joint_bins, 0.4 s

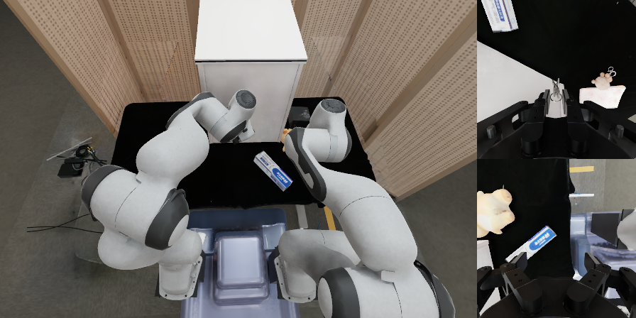R joints -1 -40 1 -154 0 113 45, 332 -249 298, 0 0 -100, -100 0 0, 85. L joints -6 -11 -21 -135 19 132 60, 479 64 278, 28 21 -94, -59 81 0, 19. Camera -146 19 1122, 51 -1 -86, 2 -100 2

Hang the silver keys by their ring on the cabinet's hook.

128 128 128 128 128 128 128 255 118 130 130 153 110 118 186 0
